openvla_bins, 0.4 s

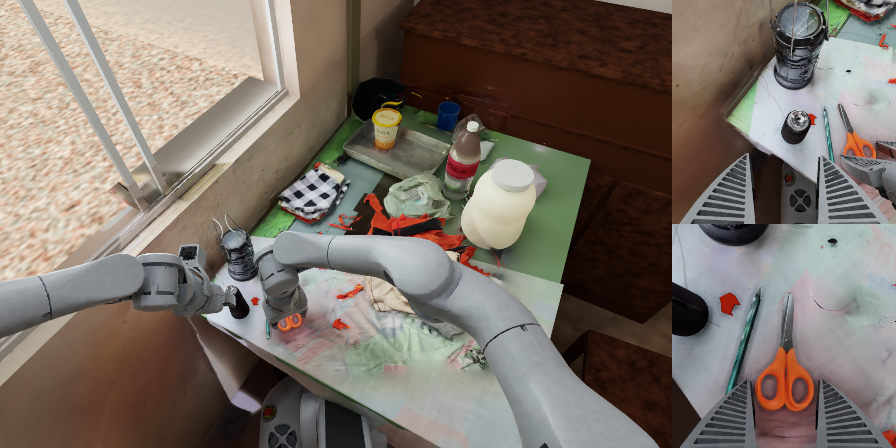R -125 250 1095, -2 49 87, 91 -34 22, 69. L -281 187 971, 0 29 96, 100 -7 3, 68. Camera 1025, -2 -63 -78

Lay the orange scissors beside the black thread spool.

128 124 123 128 128 128 147 128 128 128 128 128 128 148
